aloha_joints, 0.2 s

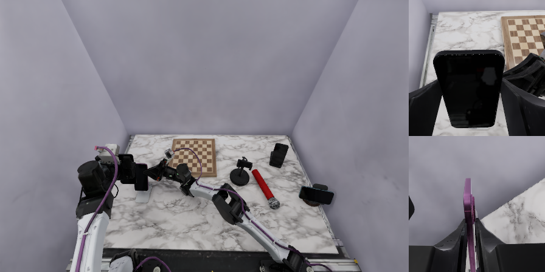R joints 51 164 128 52 -23 43, 388 317 147, 25 93 27, 81 -5 -59, 11. L joints 19 55 49 -8 19 5, 337 363 284, 97 -2 -24, -2 -100 0, 71. Camera -87 21 884, 70 0 -71, 0 -100 -1
[0.325, 0.962, 0.850, -0.140, 0.333, 0.079, 0.82, 0.898, 2.859, 2.233, 0.912, -0.403, 0.756, 0.12]

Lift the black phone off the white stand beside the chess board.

[0.325, 0.962, 0.850, -0.141, 0.333, 0.079, 0.64, 0.894, 2.851, 2.226, 0.904, -0.409, 0.764, 0.00]
